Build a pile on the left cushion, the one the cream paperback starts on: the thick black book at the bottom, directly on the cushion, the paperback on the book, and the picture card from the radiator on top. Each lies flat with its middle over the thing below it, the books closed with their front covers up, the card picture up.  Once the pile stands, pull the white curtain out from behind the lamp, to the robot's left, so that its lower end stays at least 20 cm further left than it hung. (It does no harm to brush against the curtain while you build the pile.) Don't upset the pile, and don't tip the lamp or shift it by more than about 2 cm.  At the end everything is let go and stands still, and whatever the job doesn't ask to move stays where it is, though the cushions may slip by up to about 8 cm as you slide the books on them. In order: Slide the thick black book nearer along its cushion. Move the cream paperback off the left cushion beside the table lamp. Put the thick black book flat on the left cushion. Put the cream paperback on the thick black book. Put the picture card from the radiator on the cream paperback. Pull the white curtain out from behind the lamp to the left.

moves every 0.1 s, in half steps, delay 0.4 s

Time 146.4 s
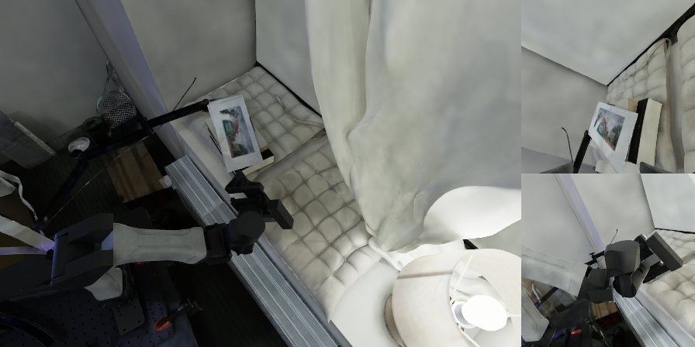C560 R491670341524512596547585477074

R554440494473536445500
R555438492473538445500
R553434492473538445500
R552432489473538447500
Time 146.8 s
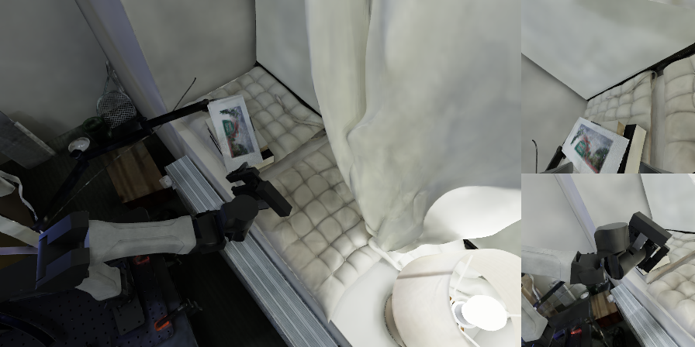C560 R496665344537516591561570463074

R552432487473538447500
R551430485473538447500
R549430484472538449500
R547428483472540449500
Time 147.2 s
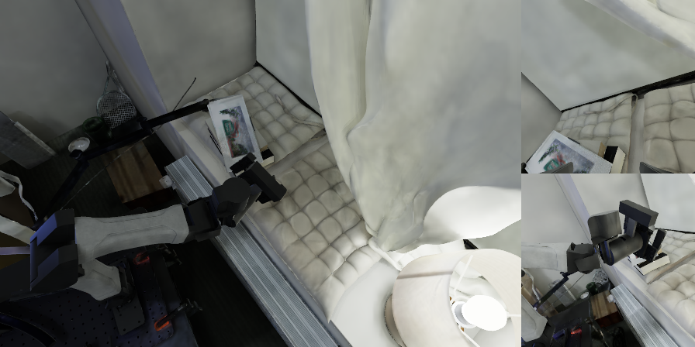C560 R503660347554517582569546445074

R548426482475540448500
R550430480474540450500
R551438478473540454500
R552446481470540455500
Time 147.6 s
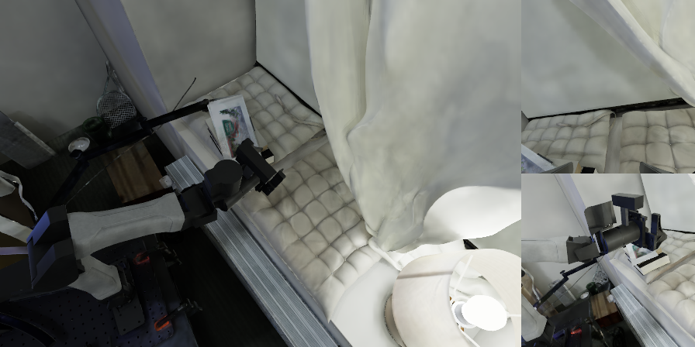C560 R509655349568514572569523431074

R552460483469540459500
R549468484468540461500
R548466482468540461500
R546462481468540461500
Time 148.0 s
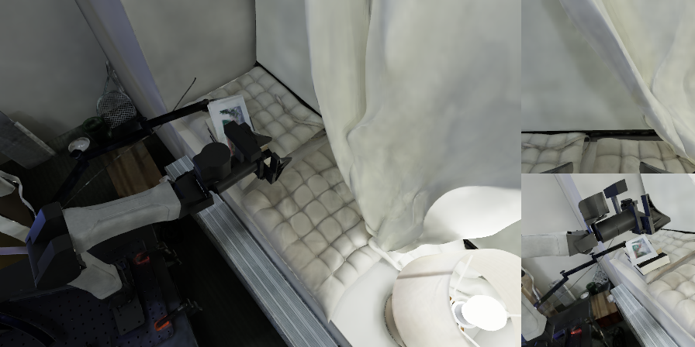C560 R514645350579502561561498421074

R534472479475532473500
R522484478483524486500
R514490477490516493500
R510488482495512494500
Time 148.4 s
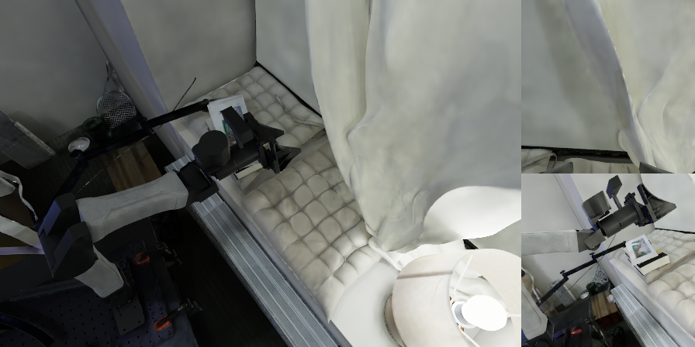C560 R520640352586492551549479415074

R509490486497510495500
R508492488497508497500
R507494492499506497500
R504496495
